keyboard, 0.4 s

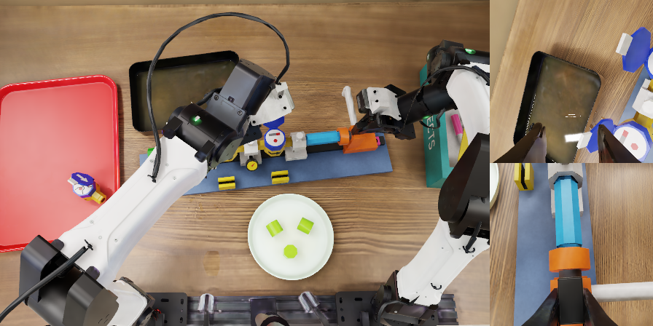R 248 789 339, -64 77 -3, -6 -1 100, 15. L -8 686 336, 12 78 61, 42 52 -74, 34. Camera 906, 0 95 31, 100 0 0

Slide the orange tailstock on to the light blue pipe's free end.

R> x13 L> a52 r5 w15 k7 q13 l6 x1
